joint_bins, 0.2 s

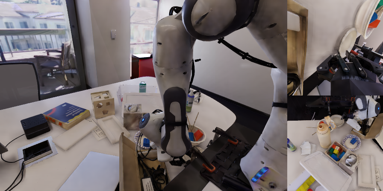R joints 44 49 -16 -140 -11 148 -124, 250 24 32, -36 -56 -74, -14 -76 64, 30. Camera 36 535 641, 66 -59 -46, -66 -75 4

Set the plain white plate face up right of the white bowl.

131 132 126 131 128 120 131 88
